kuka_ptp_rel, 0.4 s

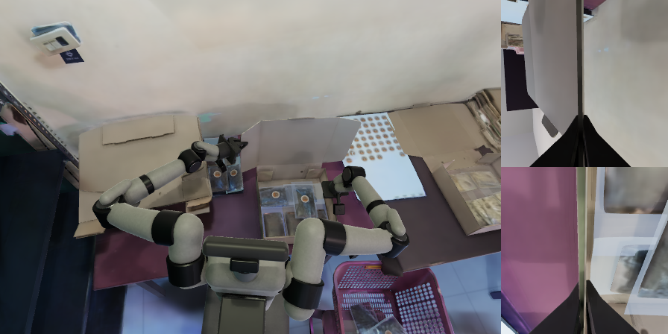R joints -31 65 -38 -98 -96 -62 -17, 419 -328 75, 17 4 -98, -14 99 1, 3. L joints -47 63 -54 -121 -115 -10 5, 491 42 315, 59 -73 -34, 77 64 -3, 3. Camera -181 -17 1263, 51 3 -86, 7 -100 1

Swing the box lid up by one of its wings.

R: GRIP(0.0)
L: PTP_REL {A1 0.09, A2 2.26, A3 -1.16, A4 -2.52, A5 -1.93, A6 1.26, A7 0.21}
L: GRIP(0.0)
